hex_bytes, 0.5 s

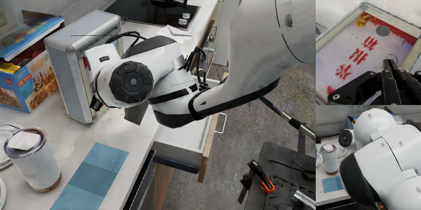R -162 470 575, -35 61 71, -39 59 -70, 6. Camera 808, 0 68 73, 100 0 0

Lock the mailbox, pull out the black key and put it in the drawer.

7EB816816AF182A550FFD
